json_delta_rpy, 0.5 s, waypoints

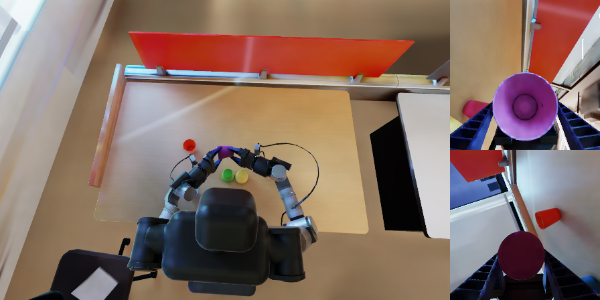R 427 -24 191, 50 83 -25, -33 -8 -94, 60. L 417 21 192, 80 -55 -24, 33 7 94, 84. Camera 49 -25 1346, 32 2 -95, 5 -100 0

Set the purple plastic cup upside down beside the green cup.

{"right": {"position": {"x": -30.3, "y": 5.1, "z": -5.2}, "rotation": {"roll": -10.9, "pitch": -10.0, "yaw": 9.3}, "grip": 0.19}, "left": {"position": {"x": 0.5, "y": 49.0, "z": -6.4}, "rotation": {"roll": 10.0, "pitch": -1.3, "yaw": -3.5}, "grip": 1.00}}
